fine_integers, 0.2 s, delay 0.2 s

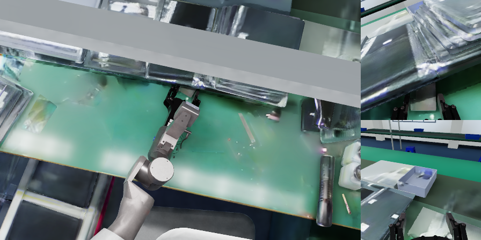R 471 -339 290, 94 26 -22, 26 -96 0, 70. L 495 48 27, 93 -25 -27, -33 -91 -27, 48. Camera 101 33 1089, 28 2 -96, 8 -100 0
47110,-33882,28996,-23129,-3111,-18441,7020,49464,4764,2664,-24042,6805,-18849,4758

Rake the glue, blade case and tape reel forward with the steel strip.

47110,-33882,28996,-23129,-3111,-18441,7020,47997,4822,2649,-23848,7431,-18169,326
